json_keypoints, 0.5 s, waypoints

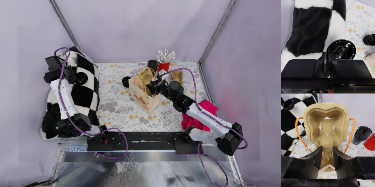R 273 -37 307, 71 70 -10, 70 -71 -5, 29. L 316 457 312, 67 23 -71, 32 -95 0, 7. Camera -184 4 957, 51 2 -86, 1 -100 -2
{"right": {"points": [188.7, -121.4, 319.1, 256.2, -19.7, 308.0, 290.7, -54.9, 305.3]}, "left": {"points": [235.6, 429.7, 397.1, 320.0, 444.7, 312.1, 311.3, 470.1, 312.1]}}

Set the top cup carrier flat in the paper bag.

{"right": {"points": [203.4, -95.7, 316.7, 277.7, -18.6, 261.6, 291.1, -33.5, 262.6]}, "left": {"points": [235.6, 429.7, 397.1, 318.9, 447.9, 312.1, 312.4, 466.9, 312.2]}}
